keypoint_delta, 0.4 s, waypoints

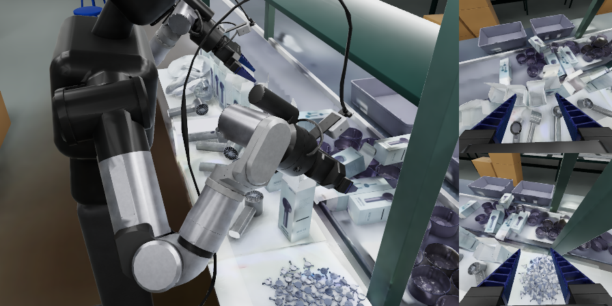R 235 520 691, 72 58 39, 50 -3 -86, 65. L 74 513 1245, 78 63 -2, -2 0 -100, 87. Camera 832, 0 55 84, 100 0 0

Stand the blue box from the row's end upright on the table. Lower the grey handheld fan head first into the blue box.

R418624562493483516504481534 L504585380493514513485512504
